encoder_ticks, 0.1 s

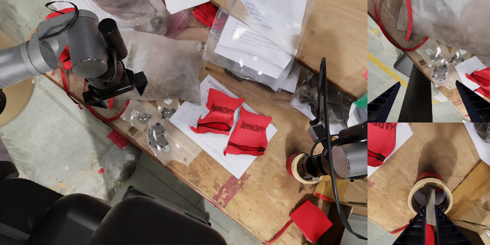R joints -53 -74 51 -96 -80 83 -96, 362 -351 105, 1 1 -100, 64 -77 0, 18. L joints -48 70 -35 -113 89 95 -6, 303 231 164, -10 -10 -99, 71 -70 0, 102. Camera 198 -7 984, 14 6 -99, 41 -91 0
1444,1205,2625,956,1132,2987,958,18,1497,2847,1648,763,3063,3134,1978,102

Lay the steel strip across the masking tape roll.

1450,1213,2628,964,1140,2979,956,13,1497,2847,1648,763,3063,3134,1978,103
